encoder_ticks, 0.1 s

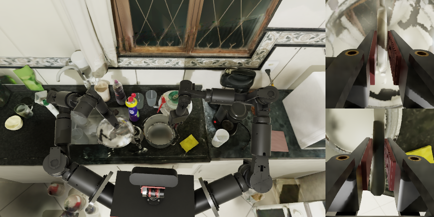R joints 25 61 0 -89 110 82 67, 348 -87 337, 7 6 -100, 34 -94 -4, 14. L joints -6 53 -51 -114 -111 118 -69, 297 251 415, 6 -6 -100, -66 -75 0, 12. Camera -131 -18 1432, 48 1 -88, 5 -100 2
2335,2737,2053,1033,3294,2985,2807,14,1978,2649,1472,746,781,3390,1260,12

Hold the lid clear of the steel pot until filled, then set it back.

2409,2888,1985,1110,3330,2979,2882,9,1978,2649,1472,746,781,3390,1260,0
